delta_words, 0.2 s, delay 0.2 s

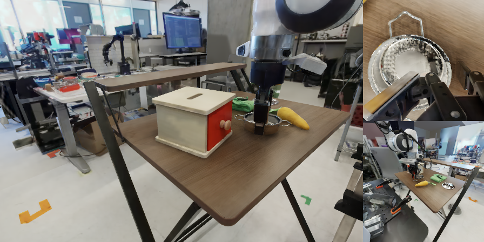R 195 212 454, 1 100 0, -45 0 -89, 32. Camera 235, -1 38 92, 100 3 0

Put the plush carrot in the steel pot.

R right 7 up 64 away 5 tipaway 2 cw 11 tipleft 2 open 1
